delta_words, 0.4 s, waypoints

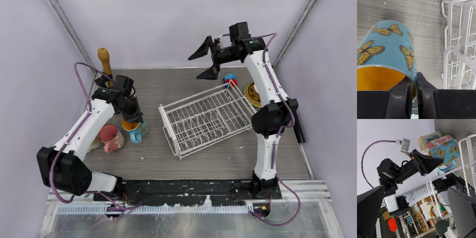R 56 528 540, -91 40 14, 37 91 -21, 89. L -186 693 392, 15 93 34, 94 -24 24, 6. Camera 856, -2 87 49, 100 2 0

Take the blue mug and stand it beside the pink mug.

R right 0 tipaway 0 L left 3 down 18 near 18 tipnear 6 cw 6 tipleft 8 close 6
